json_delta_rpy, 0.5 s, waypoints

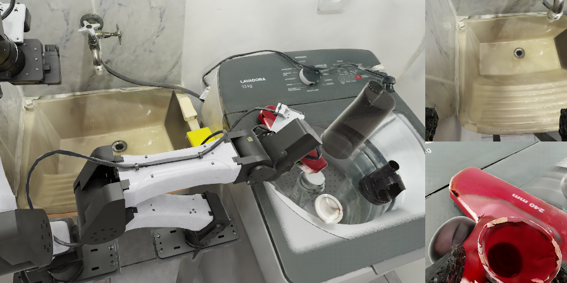R 119 -357 390, 65 -57 -51, -65 -76 2, 57. L 249 144 530, 58 -5 -81, -8 -100 0, 94. Camera -249 1 921, 57 -29 -77, -29 -95 14

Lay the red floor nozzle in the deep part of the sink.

{"right": {"position": {"x": -2.0, "y": -2.6, "z": -1.0}, "rotation": {"roll": 0.0, "pitch": 0.6, "yaw": -0.9}, "grip": 0.56}, "left": {"position": {"x": -0.2, "y": -0.1, "z": 0.0}, "rotation": {"roll": 0.6, "pitch": 0.6, "yaw": 0.4}}}
